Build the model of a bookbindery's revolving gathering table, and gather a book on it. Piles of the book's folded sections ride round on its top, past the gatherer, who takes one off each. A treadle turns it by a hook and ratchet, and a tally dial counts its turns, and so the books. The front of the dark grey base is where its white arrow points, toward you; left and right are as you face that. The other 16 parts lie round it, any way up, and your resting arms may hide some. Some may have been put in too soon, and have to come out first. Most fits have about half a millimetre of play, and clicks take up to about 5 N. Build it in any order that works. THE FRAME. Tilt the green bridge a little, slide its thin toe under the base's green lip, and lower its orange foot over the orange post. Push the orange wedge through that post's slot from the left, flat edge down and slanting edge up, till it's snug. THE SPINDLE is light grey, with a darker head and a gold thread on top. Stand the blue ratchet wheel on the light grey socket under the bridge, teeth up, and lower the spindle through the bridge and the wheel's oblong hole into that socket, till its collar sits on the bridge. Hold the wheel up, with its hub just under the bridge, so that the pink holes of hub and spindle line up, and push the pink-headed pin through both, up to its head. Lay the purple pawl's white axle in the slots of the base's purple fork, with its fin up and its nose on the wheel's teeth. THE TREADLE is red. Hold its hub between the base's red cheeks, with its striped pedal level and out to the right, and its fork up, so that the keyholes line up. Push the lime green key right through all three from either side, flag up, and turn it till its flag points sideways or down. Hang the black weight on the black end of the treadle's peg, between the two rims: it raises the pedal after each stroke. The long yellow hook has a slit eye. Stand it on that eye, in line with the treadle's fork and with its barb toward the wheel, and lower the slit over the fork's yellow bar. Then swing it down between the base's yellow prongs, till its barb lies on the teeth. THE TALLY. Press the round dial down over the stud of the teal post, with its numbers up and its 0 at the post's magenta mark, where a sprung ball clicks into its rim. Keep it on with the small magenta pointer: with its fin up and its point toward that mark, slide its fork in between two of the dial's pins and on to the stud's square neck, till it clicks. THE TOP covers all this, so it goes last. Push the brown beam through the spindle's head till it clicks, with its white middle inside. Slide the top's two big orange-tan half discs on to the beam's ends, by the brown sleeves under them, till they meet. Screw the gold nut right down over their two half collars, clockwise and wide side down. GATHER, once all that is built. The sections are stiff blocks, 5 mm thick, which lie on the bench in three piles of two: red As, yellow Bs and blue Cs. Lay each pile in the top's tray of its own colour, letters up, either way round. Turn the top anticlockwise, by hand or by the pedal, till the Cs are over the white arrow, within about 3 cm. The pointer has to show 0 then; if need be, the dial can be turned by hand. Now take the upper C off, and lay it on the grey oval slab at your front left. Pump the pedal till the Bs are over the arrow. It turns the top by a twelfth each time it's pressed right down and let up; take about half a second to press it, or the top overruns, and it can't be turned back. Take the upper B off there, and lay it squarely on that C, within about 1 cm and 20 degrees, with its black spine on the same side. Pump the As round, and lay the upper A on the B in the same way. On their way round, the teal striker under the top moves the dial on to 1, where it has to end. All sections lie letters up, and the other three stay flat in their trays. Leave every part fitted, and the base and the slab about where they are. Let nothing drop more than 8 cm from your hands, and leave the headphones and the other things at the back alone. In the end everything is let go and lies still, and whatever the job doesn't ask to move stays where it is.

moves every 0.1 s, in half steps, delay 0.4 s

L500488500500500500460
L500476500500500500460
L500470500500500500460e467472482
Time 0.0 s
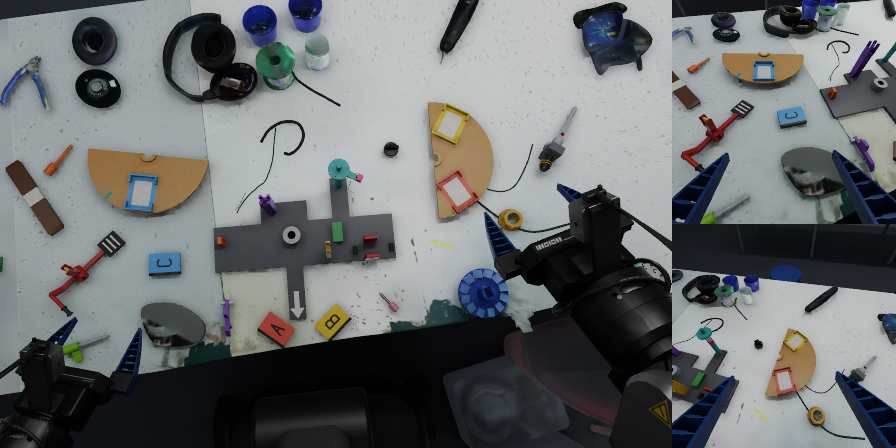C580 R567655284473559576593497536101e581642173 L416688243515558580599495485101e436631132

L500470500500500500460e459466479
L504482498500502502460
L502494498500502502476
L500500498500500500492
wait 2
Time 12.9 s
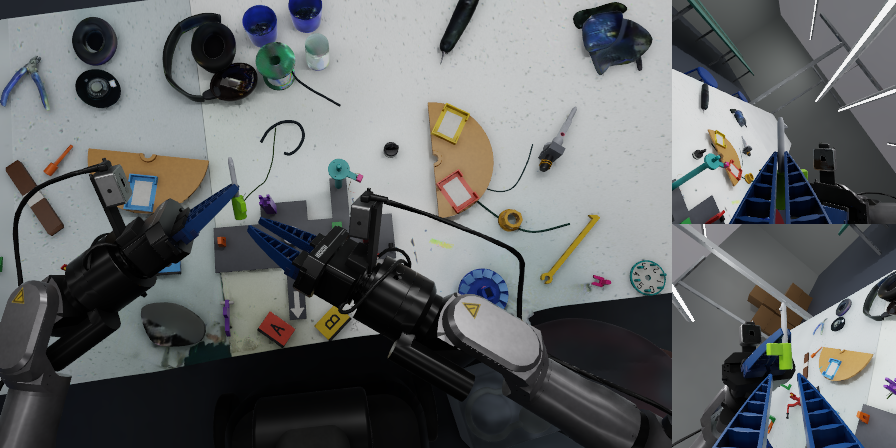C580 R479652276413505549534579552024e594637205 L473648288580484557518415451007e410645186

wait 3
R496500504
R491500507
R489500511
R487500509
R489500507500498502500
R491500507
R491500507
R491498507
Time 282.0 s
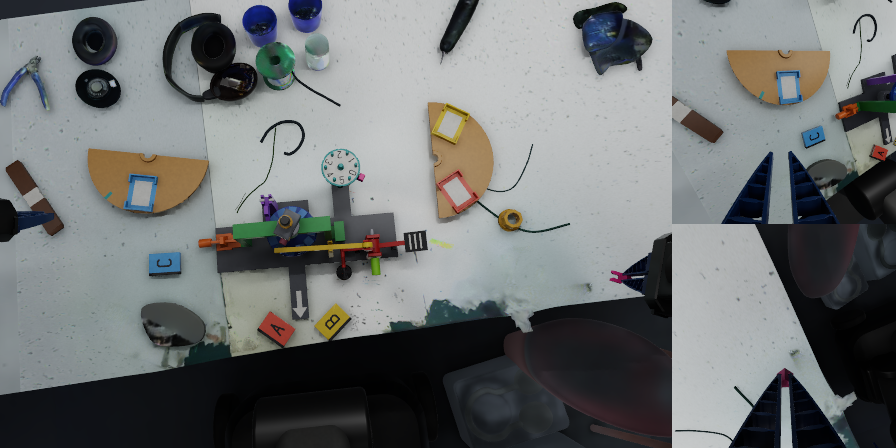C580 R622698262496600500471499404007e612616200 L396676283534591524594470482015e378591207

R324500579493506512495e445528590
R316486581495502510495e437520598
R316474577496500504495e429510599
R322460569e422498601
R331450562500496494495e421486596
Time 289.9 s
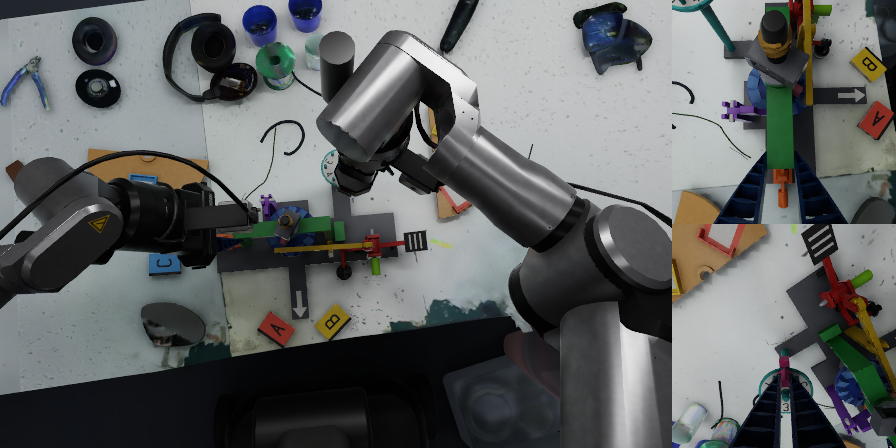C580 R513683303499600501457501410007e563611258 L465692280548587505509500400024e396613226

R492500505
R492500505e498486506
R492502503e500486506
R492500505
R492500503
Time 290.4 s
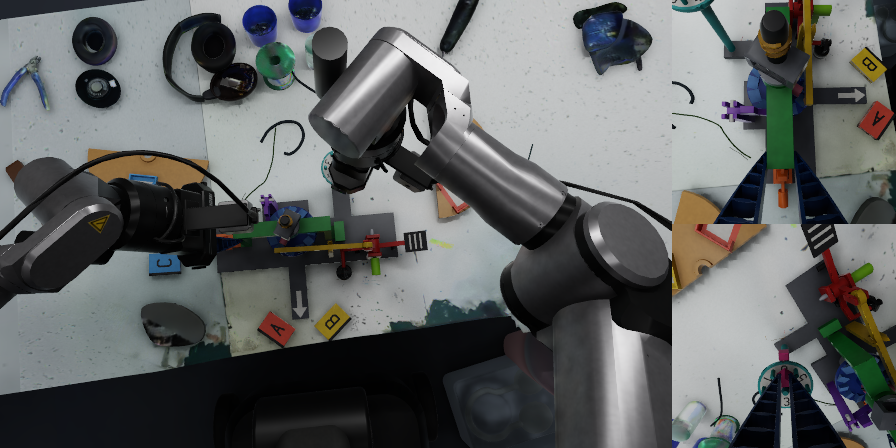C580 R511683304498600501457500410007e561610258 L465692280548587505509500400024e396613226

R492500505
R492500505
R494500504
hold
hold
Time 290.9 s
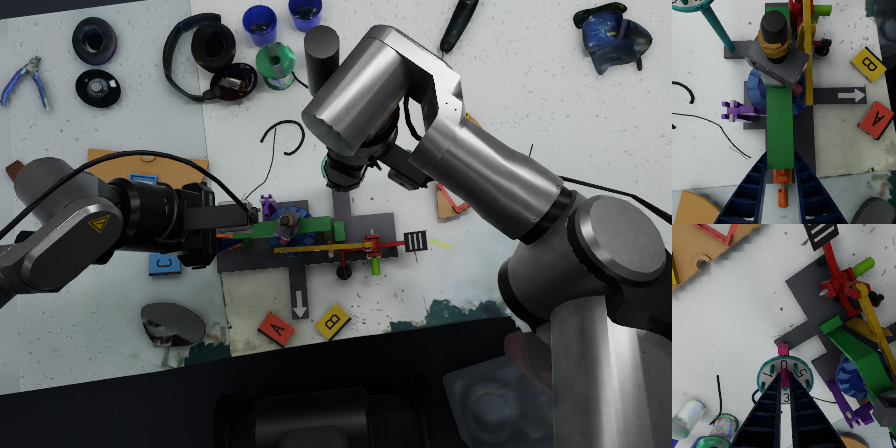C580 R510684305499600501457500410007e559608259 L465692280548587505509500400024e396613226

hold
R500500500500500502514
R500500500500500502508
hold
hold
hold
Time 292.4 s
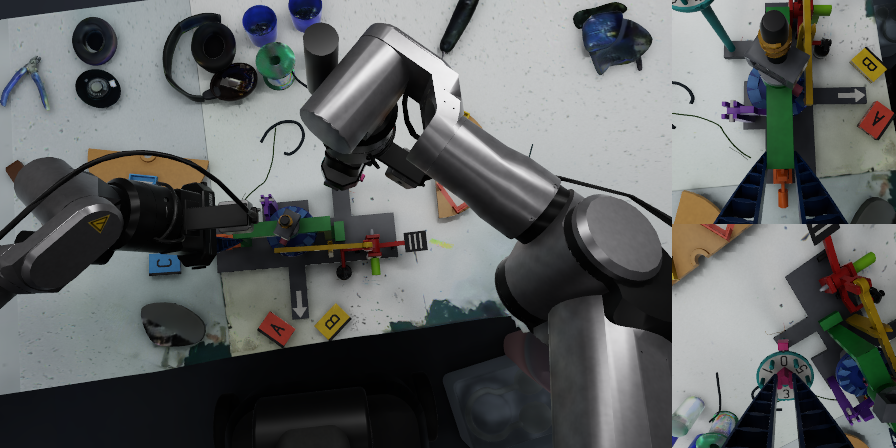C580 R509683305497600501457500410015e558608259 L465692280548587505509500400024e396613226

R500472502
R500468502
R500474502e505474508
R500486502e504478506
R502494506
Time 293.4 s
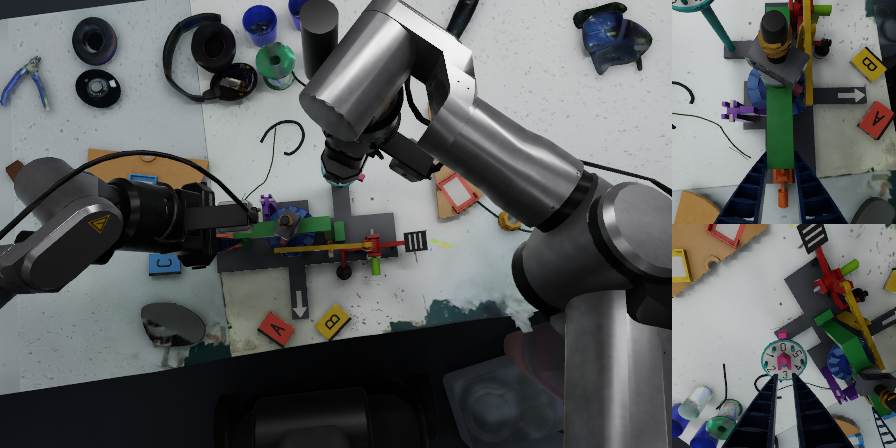C580 R509674305497600501457500410015e560602261 L465692280548587505509500400024e396613226

hold
hold
L500502500500500500514
L500502500500500500514
L500502500500500500510
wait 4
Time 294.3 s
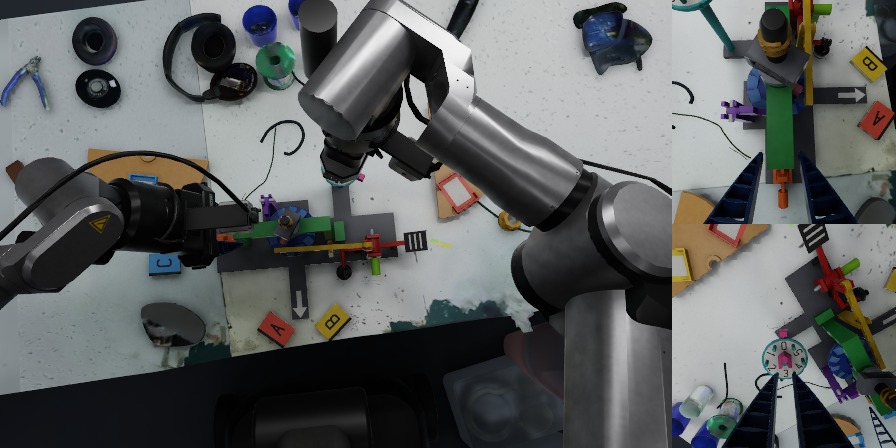C580 R509674305498600501457500410015e560602261 L465692280548587505509500400036e396613226

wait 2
L494490500
L488478499
L484472499
L490478499
L490478499
L488474499
L486472501
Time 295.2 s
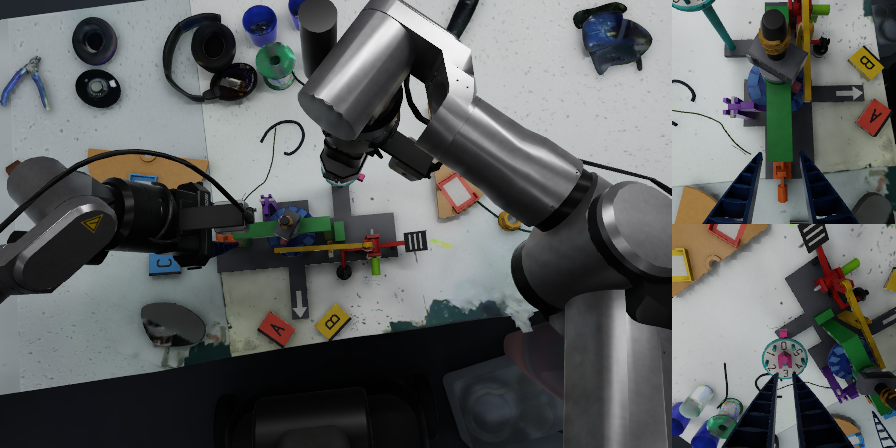C580 R509674305498600501457500410015e560602261 L463690279548587505509500400036e395612225

L490478499
L496488500
L500494500
hold
hold
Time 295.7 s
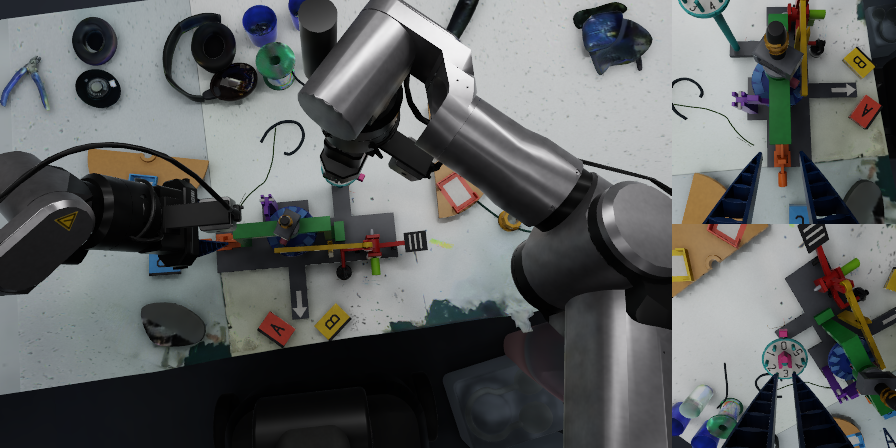C580 R509674305498600501457500410015e560602261 L460685279548587505509500400036e392609224

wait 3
L496502502498498500500e500500500
L490506505496490502500e500500500
L477512512494482504500e498500498
L467520516492474505500e498500498
L455526519489466507500e496498498
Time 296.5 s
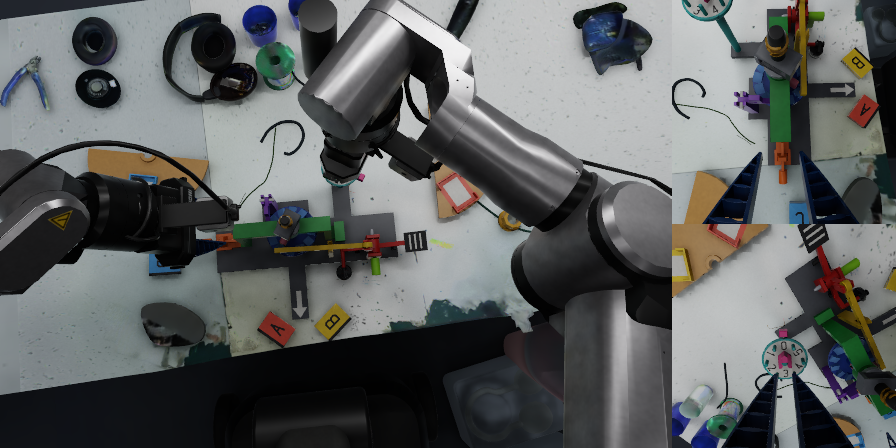C580 R509674305498600501457500410015e560602261 L460684279548587505509500400036e392608224

L446530520487460507500e496498496
L436532523487452509500e496498496
L426536525485446509500e496498496
L418538522485444509500e496500496
L410538521485440511500e496500496
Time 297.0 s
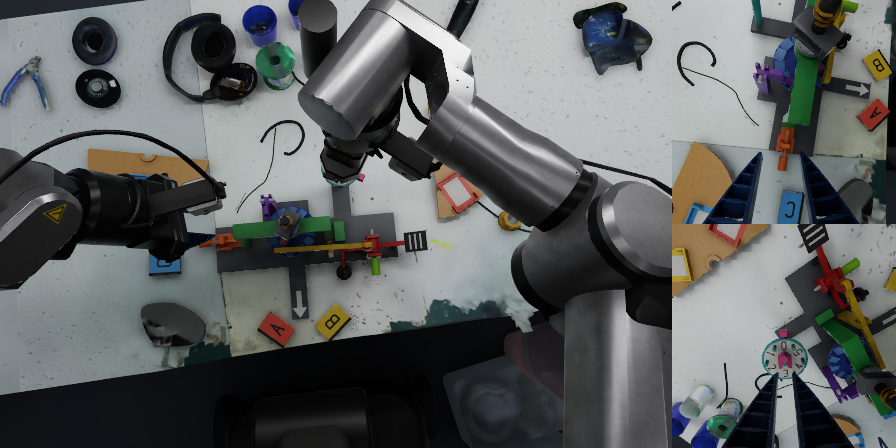C580 R509674305498600501457500410015e560602261 L453688282544590508532493405036e391608224

L404538519487436511500e496498496
L399536517487434509500e494498494
L395534512489434509500e494498494
L391530508491434511500e494498494
L391528504493434512500e494498494
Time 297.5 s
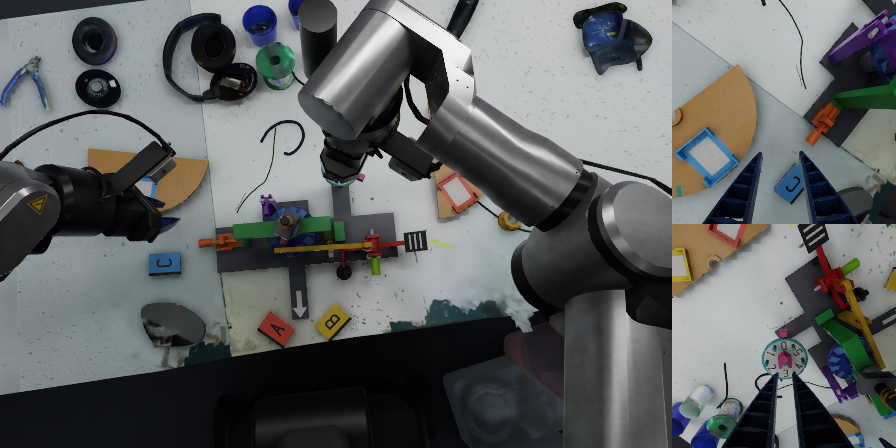C580 R509674305498600501457500410015e560602261 L435695288532594514571486431036e391607223

L392524502495436510500e496498496
L394522496495440510500e496498496
L396518494497442510500e496498496
L404512493501446510500e496498494
L412508492501452508500e494498494
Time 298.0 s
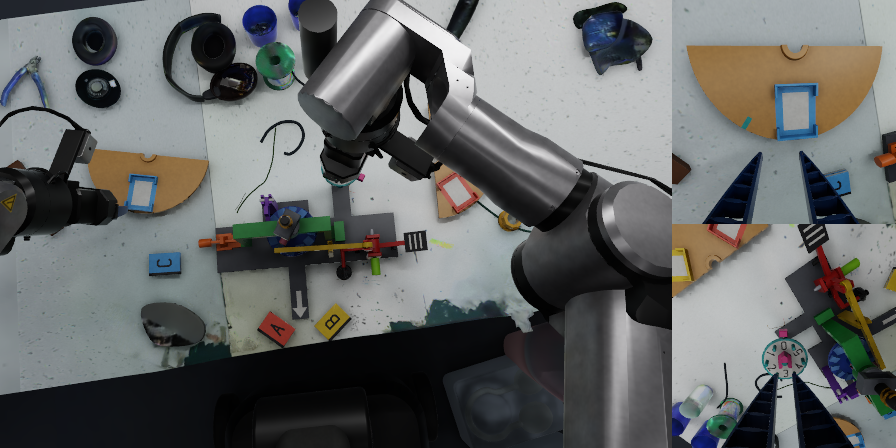C580 R509674305498600501457500410015e560602261 L406703292511597520599490494036e389607221

L421508488502458506500e496500496
L430506491502464506500e498500496
L445504490502472506500e498500498
L460502493502480506500e498498498
L476502494502488504500e498500498
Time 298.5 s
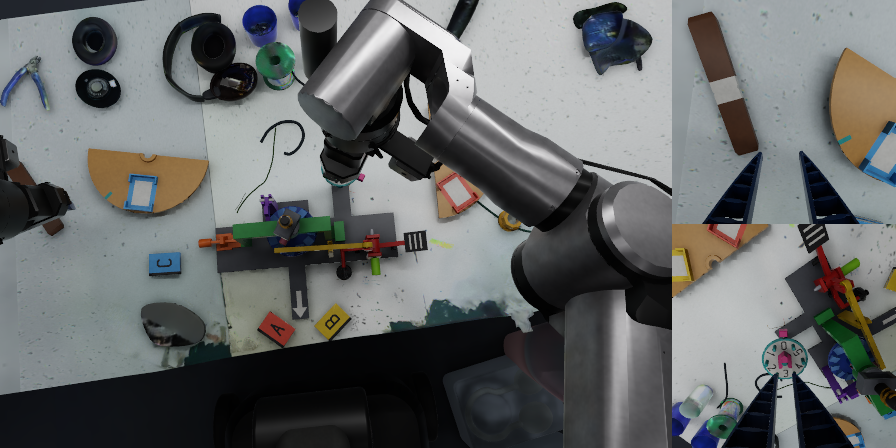C580 R509674305498600501457500410015e560602261 L382706291494598521590497543036e388606220

L488502497e500500500
L496502498
hold
hold
hold
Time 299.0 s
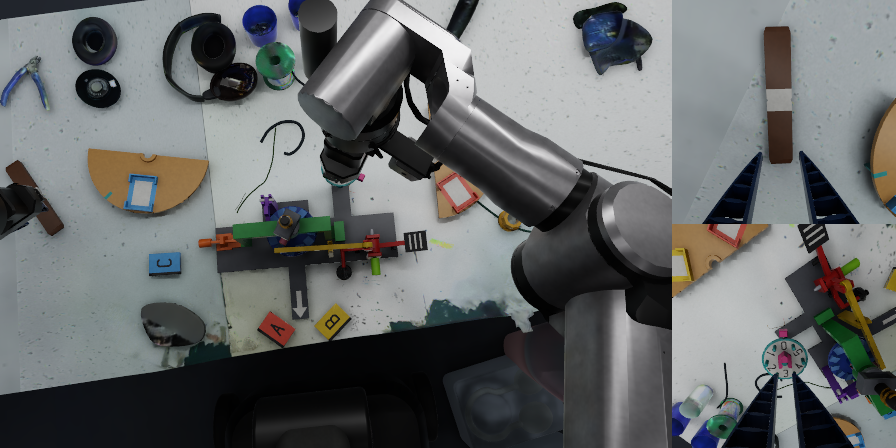C580 R509674305498600501457500410015e560602261 L372707289486597520580499560036e388606220

hold
L500508502
L498514504
L498518504
L498516504
L500514504
L500508502
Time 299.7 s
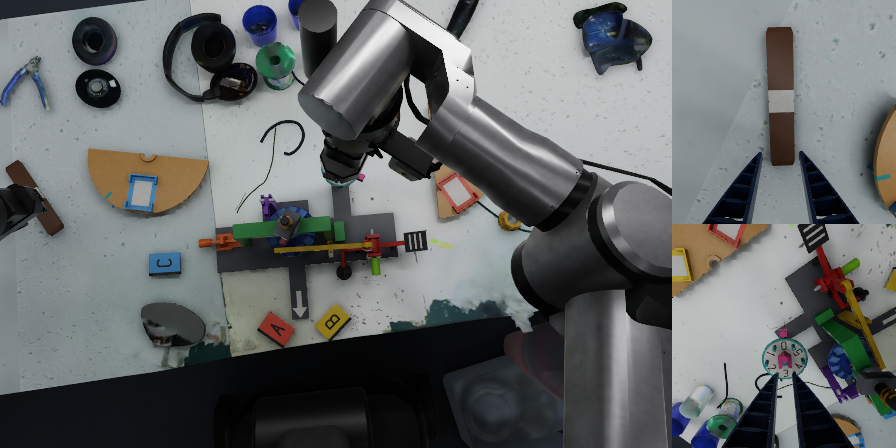C580 R509674305498600501457500410015e560602261 L371708289486597520580499560036e388606220

L500508502
L500510504
L500512504498500500500
L500510504
L500508502
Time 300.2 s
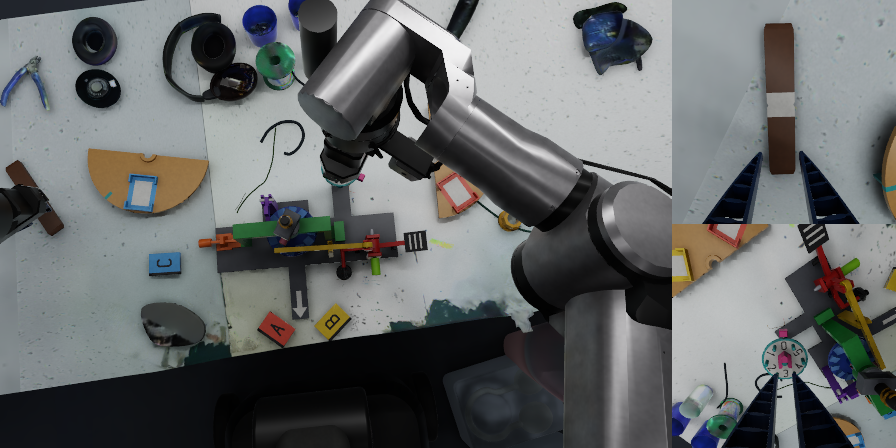C580 R509674305498600501457500410015e560602261 L371711290486597520580499560036e390609222

L500508502
L500508502
L500506502
L500506502
L500508504
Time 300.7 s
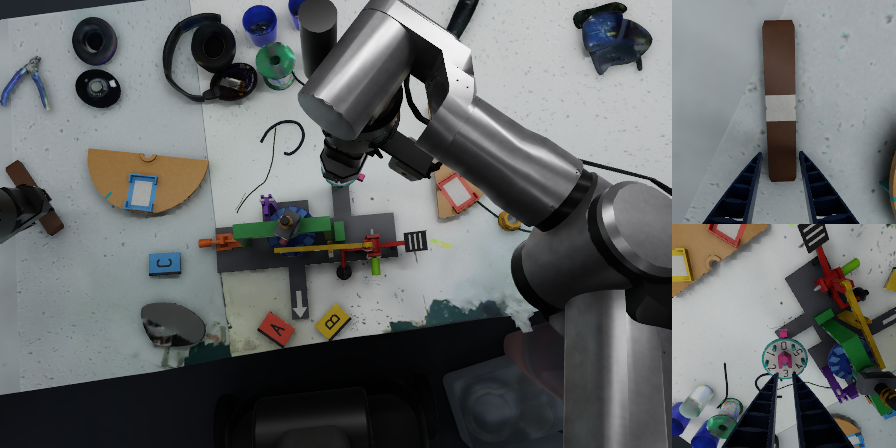C580 R509674305498600501457500410015e560602261 L370713290486597519580500560036e393611223

L500508504
L500508504
L500508502
L500506502
L500504502
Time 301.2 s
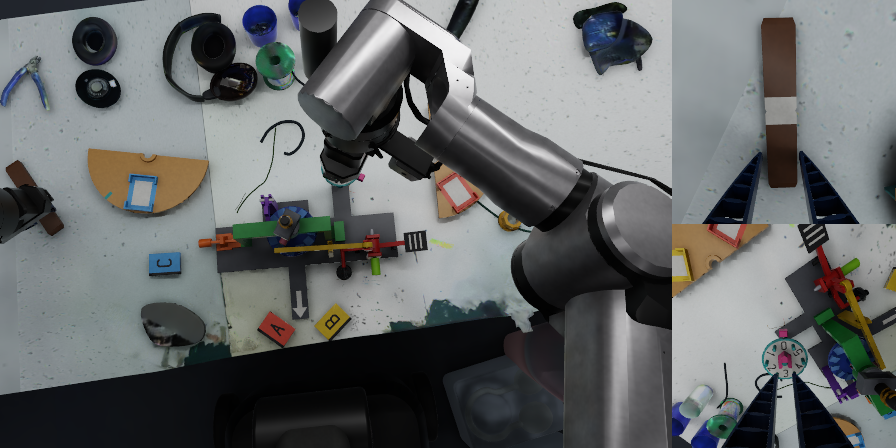C580 R509674305498600501457500410015e560602261 L370715291486597519580500560036e395612224

hold
hold
hold
hold
L500500500500498500482
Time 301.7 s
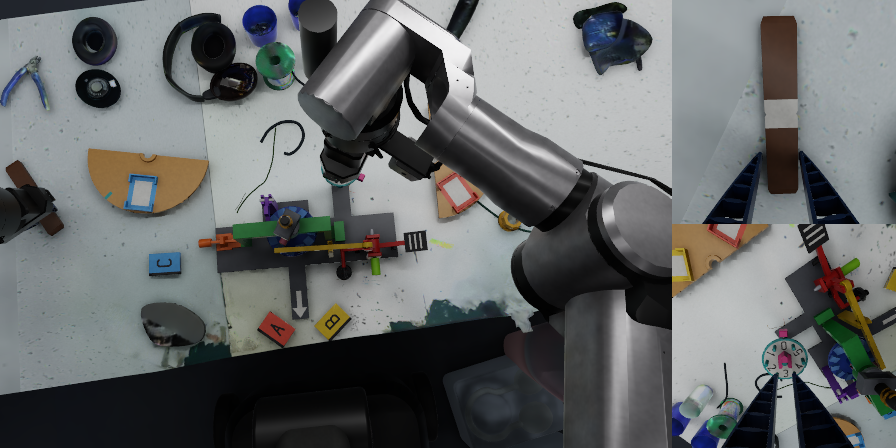C580 R509674305498600501457500410015e560602261 L370716291486597519580500560036e396614225

L500500500500498502482
L500500500500500502490
L500500500500502500490
L498500498500500500490
hold
hold
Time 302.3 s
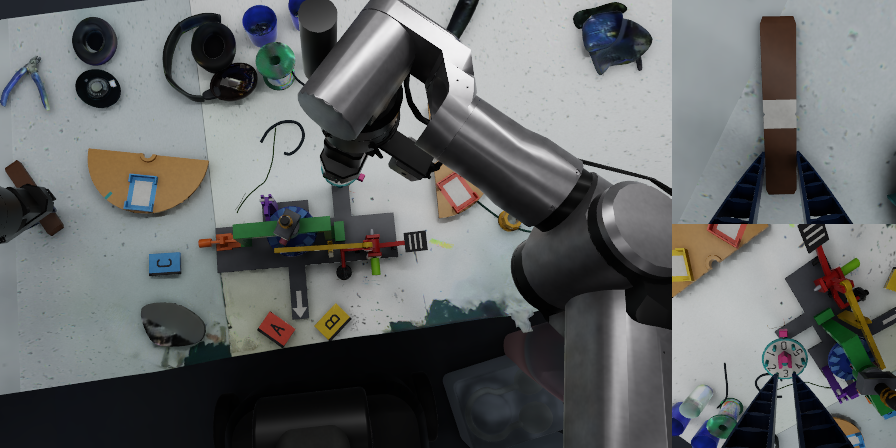C580 R509674305498600501457500410015e560602261 L370716291485597519579500561029e396614226

hold
hold
R500504496498502500500e502502500
R501510484492510503500e506504498
R502520470483522509500e512508495
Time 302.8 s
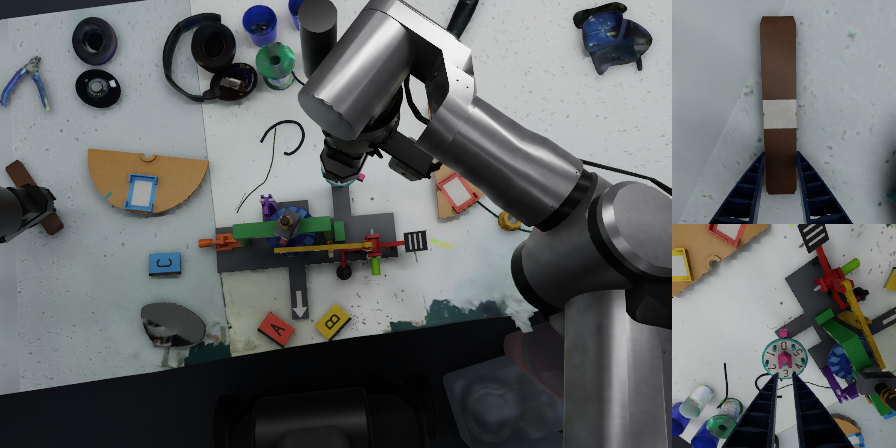C580 R509674305498600501457500410015e560602261 L370716291485597519579500561029e396614225

R507530460475532512500e521512493
R508534450467540514500e523516492
R506532446461548517500e527518488
R502526446457556517500e531520486
R502520452455562517500e533520484
R499514460453564517500e535522483
R502508470451568514500e533520482
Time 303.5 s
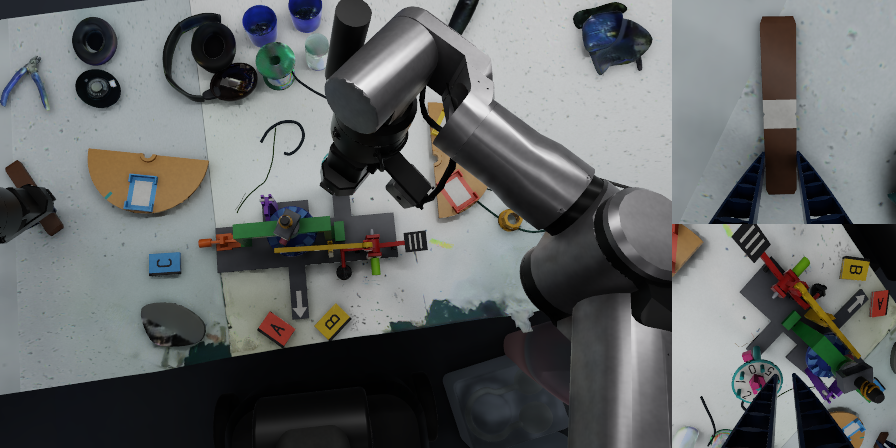C580 R507679295484597482437476426015e564605260 L370716291485597519579500561029e396614225

R501502482451568514500e534520480
R504498494451564514500e532518480
R508496505453562513500e527516482
R511494515459556509500e529514482
R517494519465548507500e525512484
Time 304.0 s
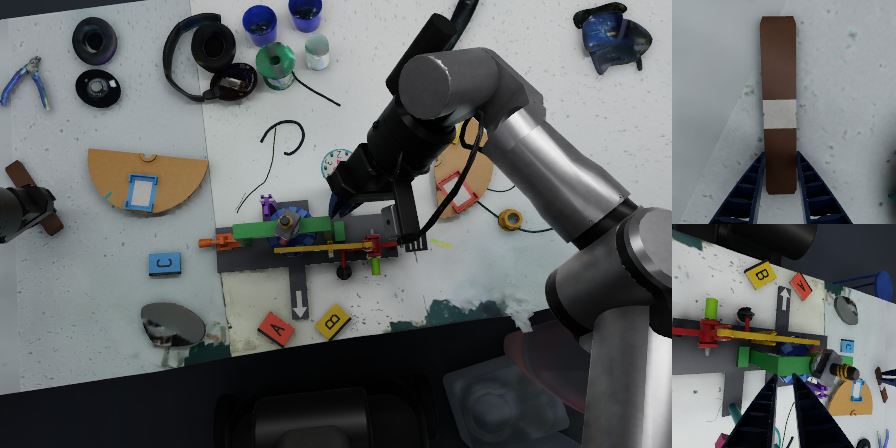C580 R505681285452579462418444489015e571609256 L370716291485597519579500561029e396614225

R515494519471540508500e521510486
R515498517477530506500e515506489
R513502511486518503500e508504495
R510504505494508500500e506502496
R506502500
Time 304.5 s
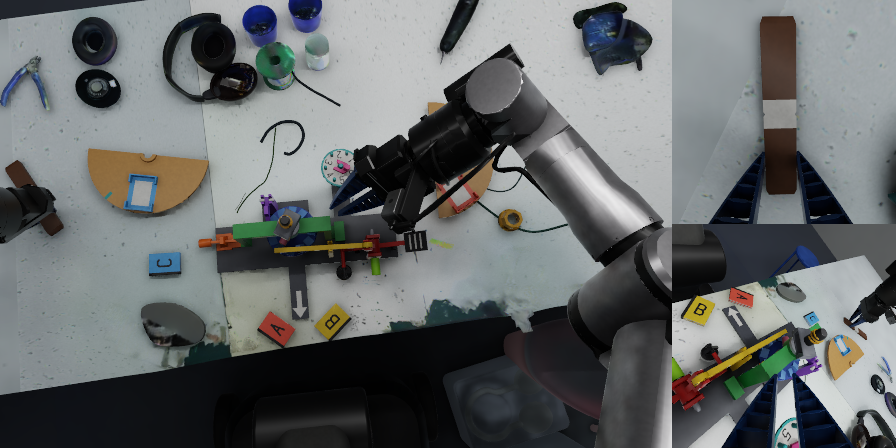C580 R505678287425558467434443550015e577613252 L370716291485597519579500561029e396614225

hold
hold
hold
hold
hold
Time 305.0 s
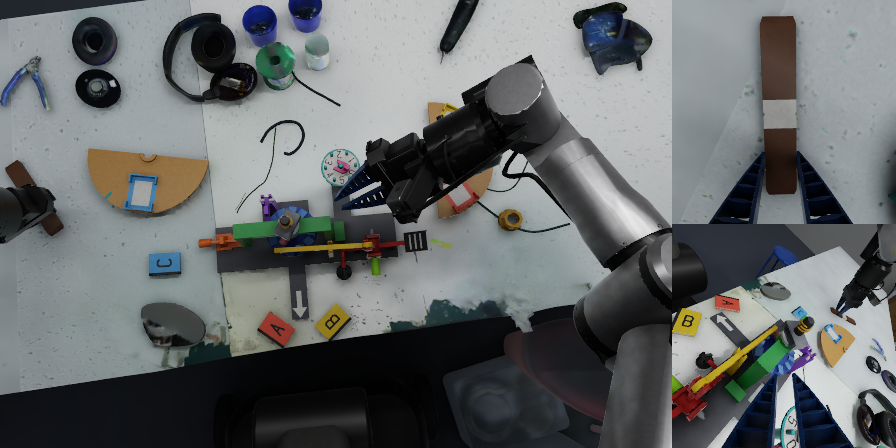C580 R507678289420553471442447561015e579614251 L370716291485597519579500561029e396614225

R498506496492506501500e502506496
R493518483469524508500e505522484
R490534473445542512500e508540471
R496550468429554515500e511550461
R504554474427556515500e513550457
R516556477435548509500e511542459
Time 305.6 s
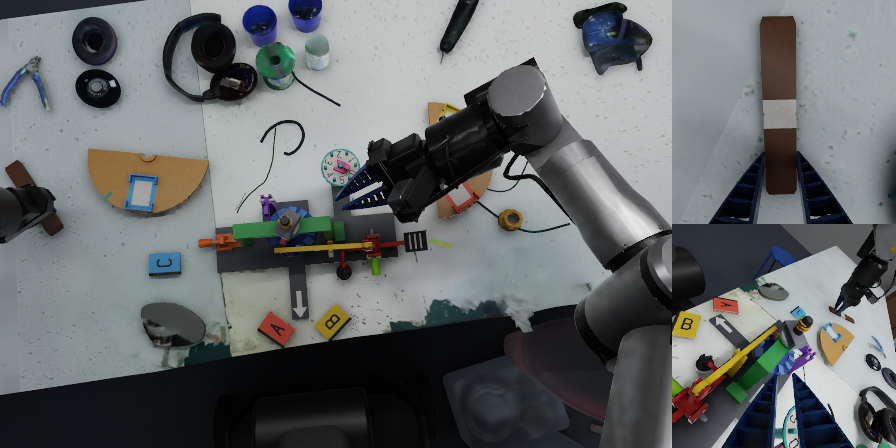C580 R506678289418550472446449567015e579615250 L370716291485597519579500561029e396614225

R511540485458532505500e508528473
R507520490484512503500e503512488
R500504496
hold
R496498500
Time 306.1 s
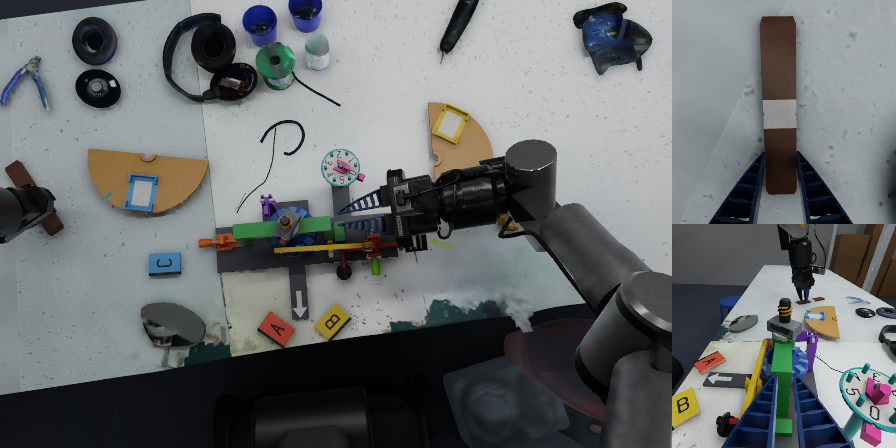C580 R507688284405528490489495599015e582625242 L370716291485597519579500561029e396614225

hold
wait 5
L500488500
L502476500
L500470500
L500470502
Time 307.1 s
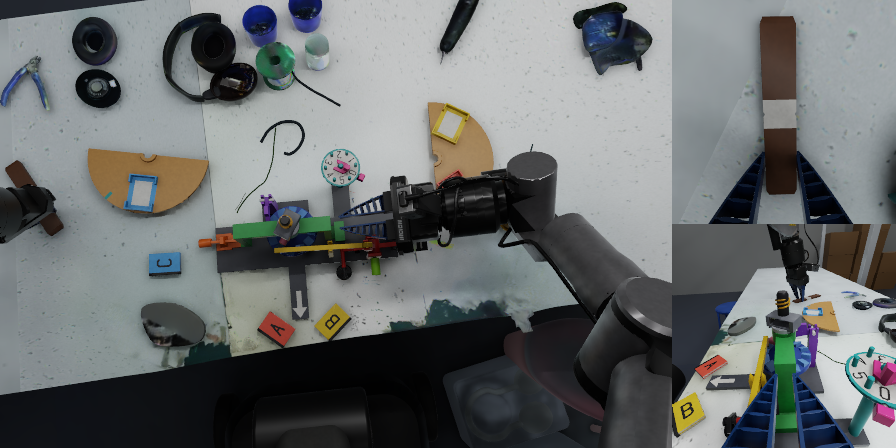C580 R507689283404527492492499600015e582626240 L370716291485597519579500561029e396613225

L500474502
L500474500
L500472500
L500470502
L502470502
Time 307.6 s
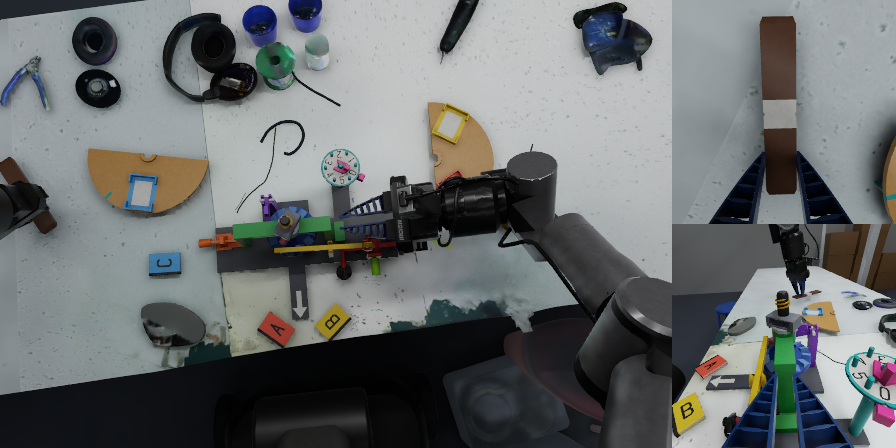C580 R507689283404527492492499600015e582626240 L370711291485597519579500561029e392609223

L502470502
L500468502
L500468502
L500470502
L502482502
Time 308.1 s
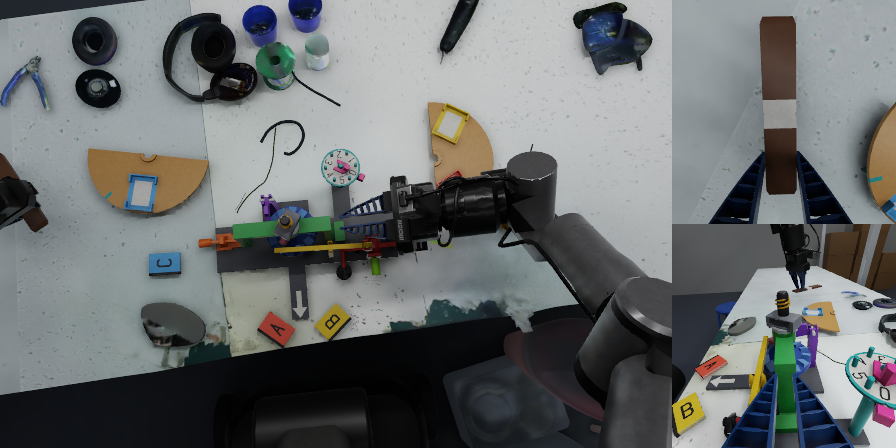C580 R507689283404527492492499600015e582626240 L370704291485597519579500561029e389605221

L502492502
L504498502
hold
hold
L504500502e502500502
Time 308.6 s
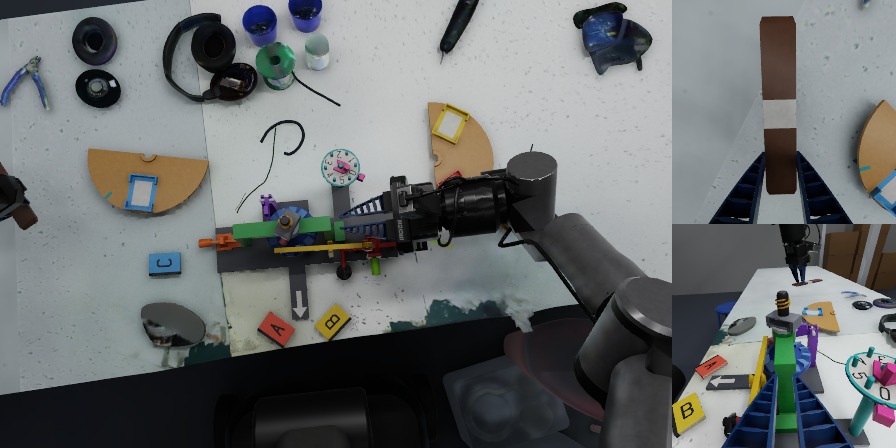C580 R507689283404527492492499600015e582626240 L370698291485597519579500561029e386601220

L508500503498504500490e502500502
L514502503498512500490e504502504
L522502506498518498490e506500506
L529502508496522498490e507500511
L535502511496526500490e511502515
L539502511494530500490e511502515
L545502509494534498490e513502517
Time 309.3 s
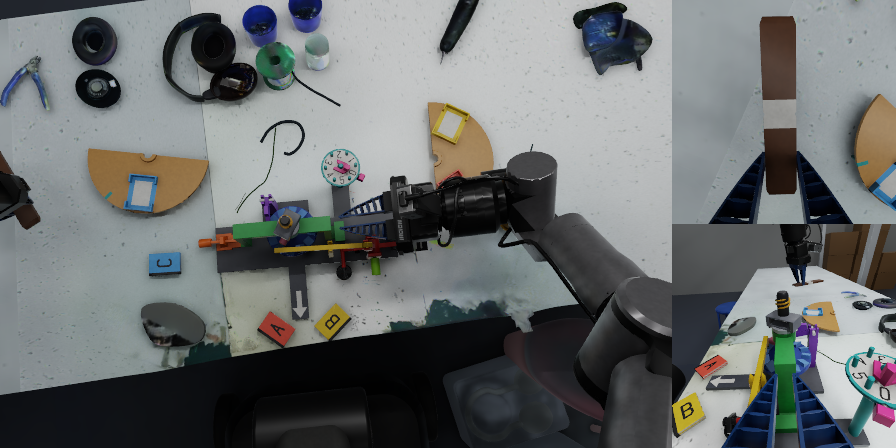C580 R507689283404527492492499600015e582626240 L372698291486597519583501556029e387601221

L549500512494538498490e515500519
L553500512494542498490e516500521
L559498514494544498490e518500521
L559498510494548498490e518500521
L561496511496552498490e518498521
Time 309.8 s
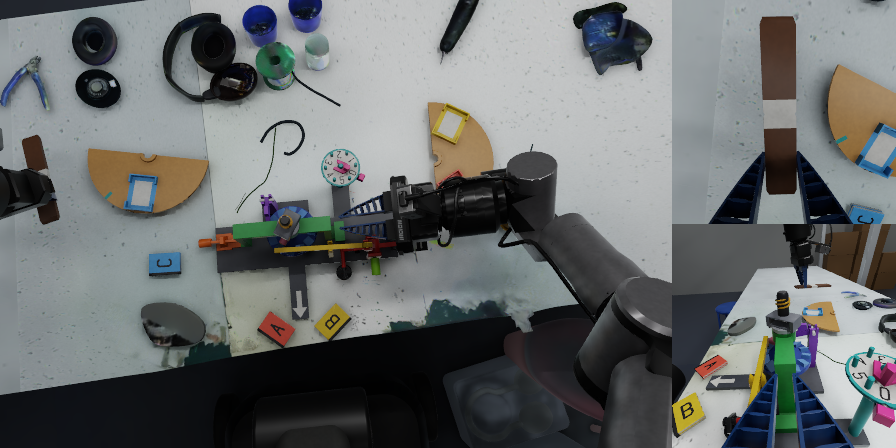C580 R507689283404527492492499600015e582626240 L382698294493598518595501531029e390601224

L563494511496552498490e520498524
L567492511496554498490e524498526
L567492511496556498490e526496526
L566490509496558498490e526494526
L566488509498558496490e526494524
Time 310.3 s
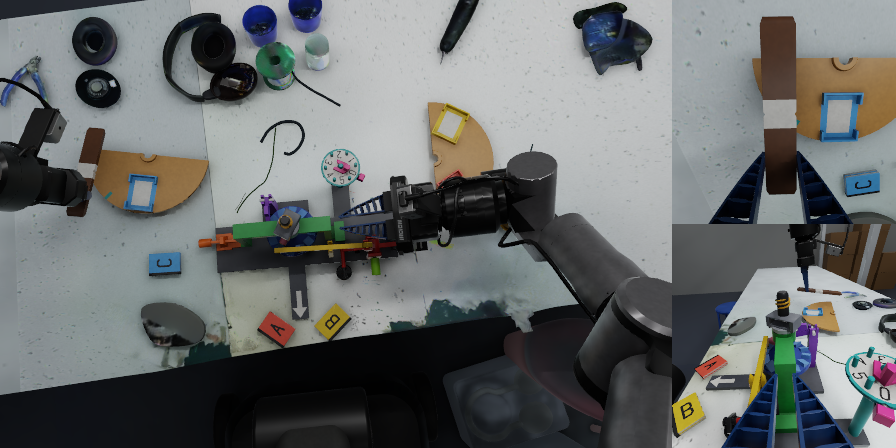C580 R507689283404527492492499600015e582626240 L397698297502599514599500486029e394601230

L566488507500558496490e524494522
L564488505500560496490e524492522
L566486503500560496490e528492524
L562484505500558496490e528490522
L558484502500556496490e527490520
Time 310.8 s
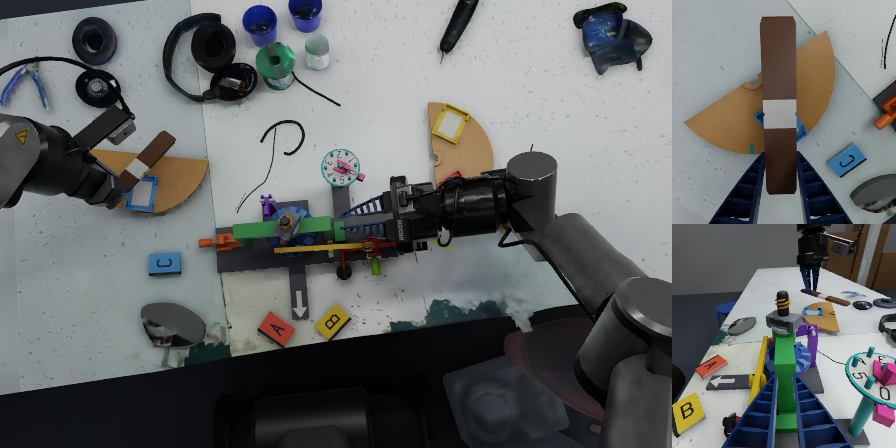C580 R507689283404527492492499600015e582626240 L415695299511599508578496437029e400600236

L556484502502554496490e525490518
L552484500502554496490e523490516
L550484498502552496490e523490516
L548484498502548494490e521490514
L544484497502544494490e521490514
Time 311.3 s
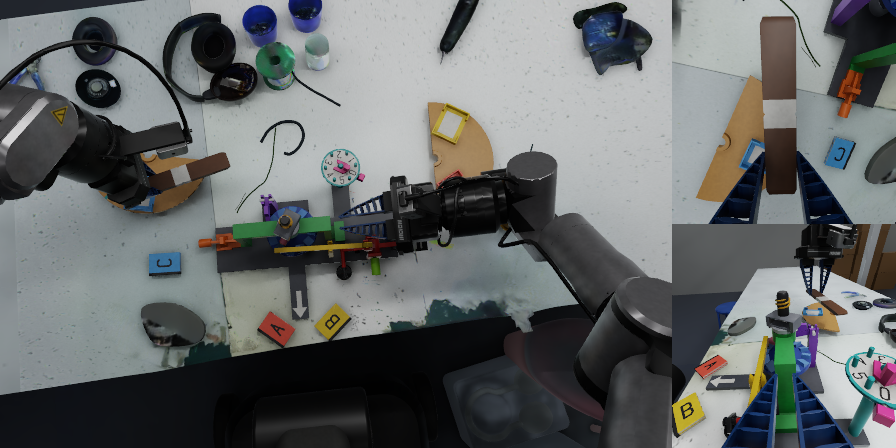C580 R507689283404527492492499600015e582626240 L430692300517599501537495407029e407598241

L538486497502542496490e521490512
L534486497502538498490e519490511
L530488496502534498490e517492509
L526490498502530496490e514492507
L522492498502524496490e512494505
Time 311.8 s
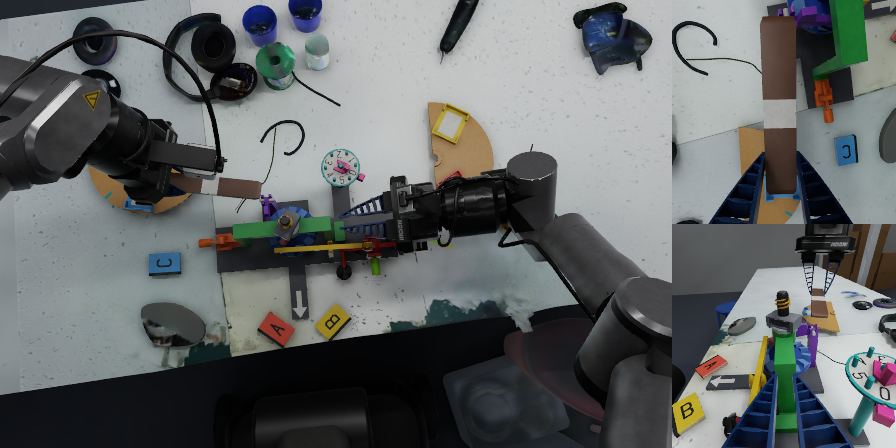C580 R507689283404527492492499600015e582626240 L444687299521598494487497401029e413596245

L516494497502518498490e508494505
L512496497500514500490e508496503
L508498499500508500490e506498502
Le500498500
hold
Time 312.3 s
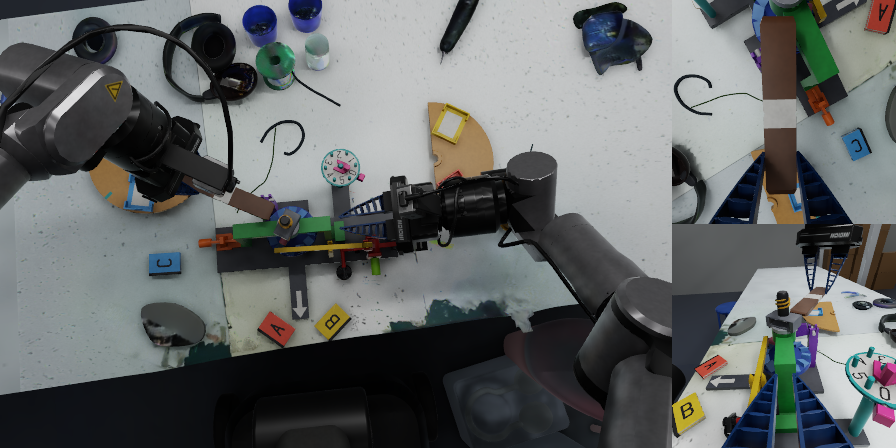C580 R507689283404527492492499600015e582626240 L451684298522597490460500408029e417594247

hold
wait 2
R494502500500500500524
R490504499500500500524
R488504499500500500513
R490504499
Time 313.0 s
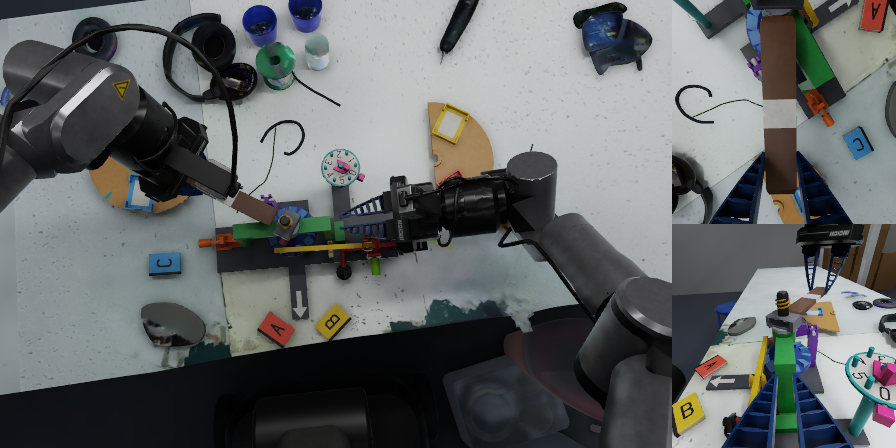C580 R507689283404527492492499600015e582626240 L452684298522597489456500410029e418593248

R490504499
R490502499
R494502500
R494502500
R492504499
